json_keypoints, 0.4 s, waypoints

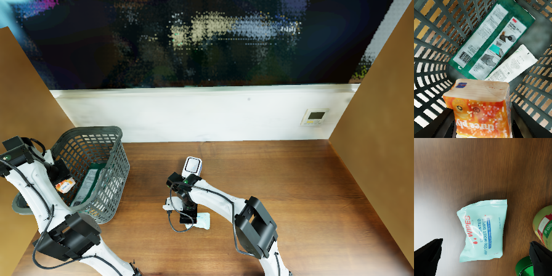R 257 88 99, -1 13 -99, 100 2 -1, 77. L 305 550 303, 31 24 -92, 64 -76 2, 51. Camera -48 -7 894, 69 1 -73, 0 -100 -2
{"right": {"points": [257.8, 72.9, 217.7, 208.0, 87.3, 99.0, 305.2, 89.1, 98.3]}, "left": {"points": [267.4, 521.3, 413.5, 327.7, 523.4, 303.9, 282.3, 577.3, 302.7]}}

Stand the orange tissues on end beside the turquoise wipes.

{"right": {"points": [250.1, 27.5, 247.8, 225.6, 107.2, 153.0, 299.6, 83.9, 146.4]}, "left": {"points": [245.4, 424.4, 488.7, 333.0, 419.7, 401.6, 296.6, 463.0, 382.9]}}
